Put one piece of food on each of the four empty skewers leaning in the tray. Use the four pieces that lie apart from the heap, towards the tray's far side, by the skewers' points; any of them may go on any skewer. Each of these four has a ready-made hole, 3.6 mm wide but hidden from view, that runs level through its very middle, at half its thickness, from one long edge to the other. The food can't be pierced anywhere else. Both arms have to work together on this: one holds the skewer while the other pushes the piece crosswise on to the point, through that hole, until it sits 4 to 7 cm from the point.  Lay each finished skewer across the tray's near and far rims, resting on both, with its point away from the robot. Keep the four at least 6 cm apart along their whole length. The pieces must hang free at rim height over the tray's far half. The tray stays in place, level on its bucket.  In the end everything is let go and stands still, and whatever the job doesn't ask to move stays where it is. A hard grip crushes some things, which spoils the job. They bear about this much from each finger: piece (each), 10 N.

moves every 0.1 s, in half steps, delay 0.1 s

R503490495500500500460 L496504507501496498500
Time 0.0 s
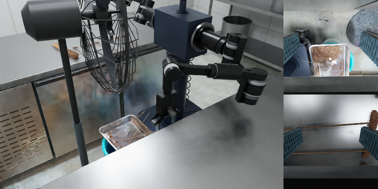C534 R443675673504600499450503586085 L530709480501600501418502443086

R503480488500500500460 L490508518503490495500
R505478486500500500460 L490510522504490493500
R506480485499500502474 L489510524504492493500
R505482482499498502494 L489510524504490493500
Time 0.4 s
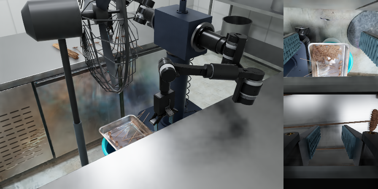C534 R444672671505600499450503587032 L528710482504600502422504438086

R504484483 L490510522504490493500
R506488480499500502500 L488510521503492492500
R507490476496500502500 L488510521503490492500
R505492479 L491508520503492495500
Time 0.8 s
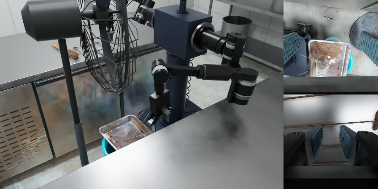C534 R446668668504600499450503586028 L525712486509600504427509432086

R505496479498498503500 L491508520503492495500
R506498473497498505500 L488510521502490494500
R506498473 L490510522502490494500
R504498473496498502500 L490510522502492494500
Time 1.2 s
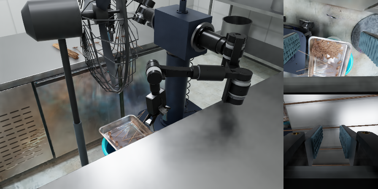C534 R447667663502600497449504586028 L523713490512599506432513427086

R505500472495498504500 L490510522502492494500
R506500473497498505500 L488508521502490494500
R506500473497498505500 L488508521500490493500
R506500473 L490510522499492494500
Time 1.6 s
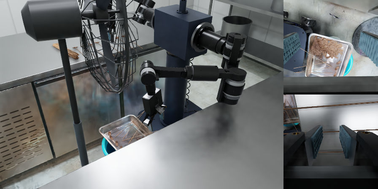C534 R449667657499600494448505585028 L520715493516598508439516423086

R506500473496498502500 L490510522501492496500
R506500473495496504500 L491510520499490494500
R505500472495498504500 L490510522499490494500
R505500472 L488510521498492496500
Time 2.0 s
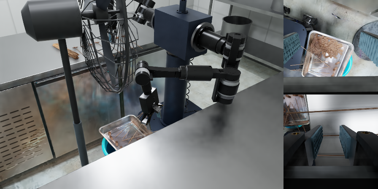C534 R450667651497600491447506584028 L518716497519598508445517418086

R506500473498498503500 L488510521498490496500
R506500473495496504500 L490508522498490496500
R504500473495498504500 L491508520498492496500
R504502473496498502500 L491510520498492496500
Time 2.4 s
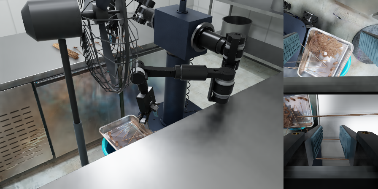C534 R452666645495599489445507584028 L515718501520598507452516414086

R506502473496498502500 L490510522498490496500
R506502473495498504500 L488510521495490497500
R506502473495496504500 L488510521495492497500
R505502472 L490510522497492498500
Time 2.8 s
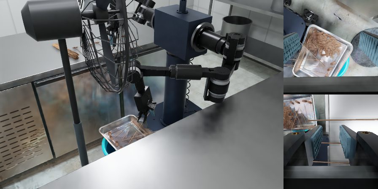C534 R453667640493599486444508582028 L513720504522597505458514410086

R505502472496498502500 L491510520497490498500
R506502473495498504500 L491510520495492497500
R506502473495498504500 L490508522494492498500
R505502472 L490508522494490498500
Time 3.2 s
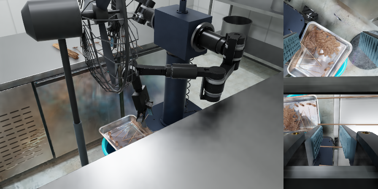C534 R455667634491598483442509581028 L510721508523597502465511407086

R505504472496498502500 L489510519494490498500
R505504472493496503500 L488510521496492499500
R505504475494498501500 L490510522496492499500
R505504475496498502500 L491510520496492499500
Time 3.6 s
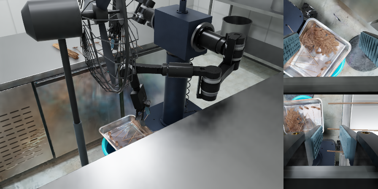C534 R456667628490597479441511580028 L508723511524597499472506404086

R505506472495498504500 L491510520496492499500
R505506472494498501500 L491510520494490498500
R506506473494496501500 L490510522493490500500
R506506473493496503500 L488510521494492501500
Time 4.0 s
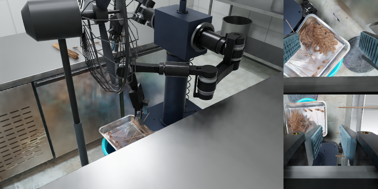C534 R457668622489596476439513578028 L506724514524597496479501402086

R504506473494498501500 L489510519496492499500
R504506473494498501500 L491512520494490501500
R506508473494498501500 L490512522496490502500
R505508475494498501500 L489510519496492502500
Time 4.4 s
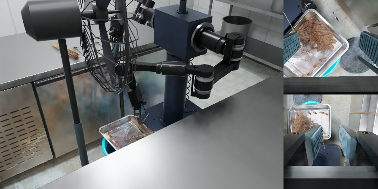C534 R459669617488595471438516577028 L503726518523597493486496401086

R506508473494496501500 L490510522494492501500
R505508472493498500500 L490510522496492499500
R505510475493498500500 L491510520497492501500
R505510475493498500500 L491510520498490503500
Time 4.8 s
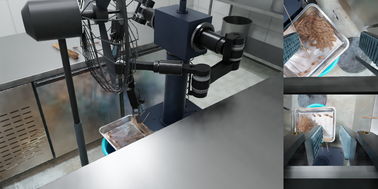C534 R460671611489594467436519575028 L500728521523597491492492401086

R504510473493498500500 L490512522498490503500
R505510475494498501500 L491512520496492502500
R505510475493498500500 L492510523497492501500
R505510475491496499500 L492510523499490502500
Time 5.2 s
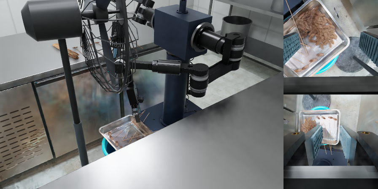C534 R462673605489592462435522573028 L498730525521597489500489401086

R504512476493498500500 L491512520499490502500
R502512475493498500500 L491512520499492502500
R505512475491496499500 L490512522501490503500
R505512475491498499500 L491512520501490503500
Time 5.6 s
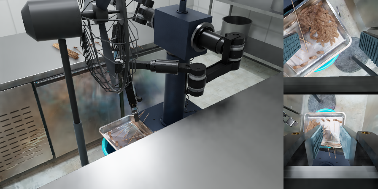C534 R463675600490590457434526570028 L495732528520597489507488401086

R504512476491498499500 L491510520501492503500
R504512476491498499500 L492510523501492503500
R502514475493498500500 L493512522501490503500
R504514476491498499500 L491512520503490502500
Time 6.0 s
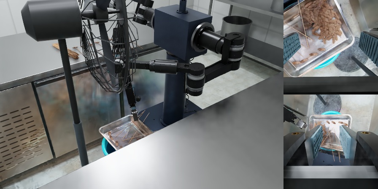C534 R464678595492587451433531567028 L493734532518598490515488402086

R504514476489498498500 L491512520505490503500
R503514478491498499500 L491512520503490502500
R504514476491498499500 L491512520503490502500
R504514476491498499500 L492512523505490503500
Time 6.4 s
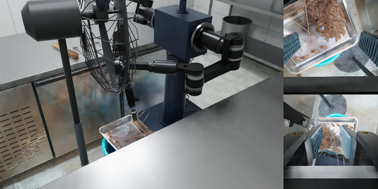C534 R466681590494584445432537564028 L490736535516599493522490403086

R503516478492498497500 L493512522506490502500
R504516476491498496500 L493512522506490502500
R504516476489498498500 L493512522506490502500
R505516479489498498500 L491512520506492502500
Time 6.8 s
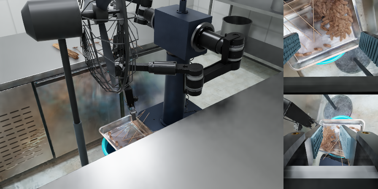C534 R467684584496580440432542560028 L488738539514599498530494405086

R505516479489498498500 L491512520506490502500
R503516478489498498500 L492512523507490500500
R505516479489498498500 L492512523509490501500
R503516481489500498500 L493512522508490503500
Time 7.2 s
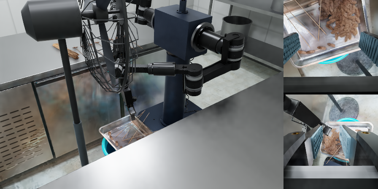C534 R468687580499575434432548556028 L485741543512599503536499407086

R502514482491500499500 L494510520506492502500
R503512485491498499500 L495510518507492500500
R502510487491498499500 L496508517507494500500
R501512488493500500500 L497508515507494500500
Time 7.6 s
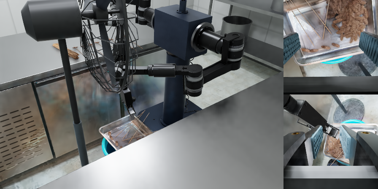C534 R469690576501571430432552552028 L483742546510599508542503409086

R502510489494500498500 L495508514506494499500
R502508489494500498500 L497506512504494501500
R501508491493500500500 L498506513504494501500
R501508491 L498506513506496499500
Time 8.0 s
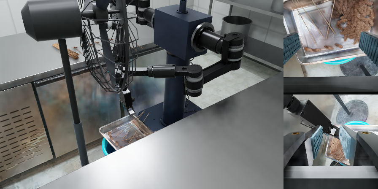C534 R469692573503568427433556549028 L482744548509599512545507411086

R500506493496500499500 L498506513
R502504494 L499504512504498501500
R499506494496500499500 L499504509504496501500
R500504493 L500504507
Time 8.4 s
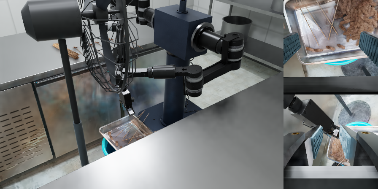C534 R470693572503566425433557547028 L481744550508599515547509412086

R501504496 L500504510503496499500
R501504496498500499500 L500504510
R501504496 L500504507
R499504494497500501500 L502504508503498499500
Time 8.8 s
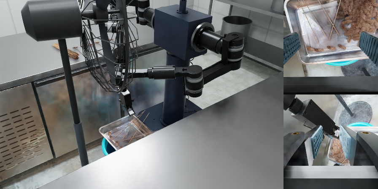C534 R469694571503565424434558547028 L481745550508598516549510413086

R499502494 L502504508
R499502497497500501500 L499504509503498499500
R499502497 L500504507
R499504497498500499500 L502504508503498499500
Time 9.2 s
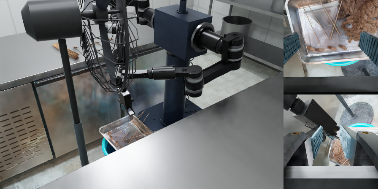C534 R470695570503564423433559546028 L480745551507598517550511414086

R501502496 L502502508506498499500
R499502497497500501500 L500502507
R499502497 L500504507503498499500
R498504496498500499500 L500504507
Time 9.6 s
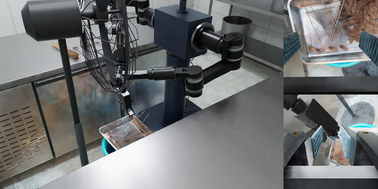C534 R470695569504563422434560545028 L480746551507598519551513415086

R501502496497500498500 L502504508503496499500
R499502497 L502502508
L501502506
L502502504
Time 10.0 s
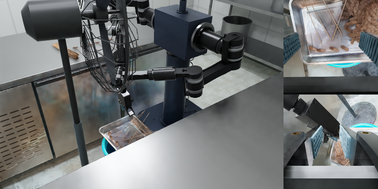C534 R470696568504562421435561544028 L479746552507598520552514416086

L504502505
L503502507
hold
hold
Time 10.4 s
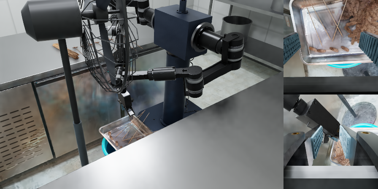C534 R470696568505561421434561544028 L480746553507598521552514416086

hold
L504510501492504504460
L509520501484506509460
L511524502484506509460
L510524500487506508473
L510524500489508505493
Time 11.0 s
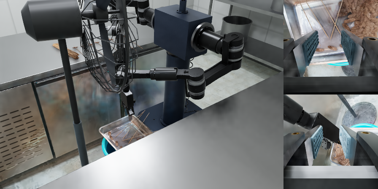C534 R470696568505561421434561544028 L481750553502599511549509413032

L509524501491508503500
L509524504494506501500
L512524503498506499500
L511524502502506497500
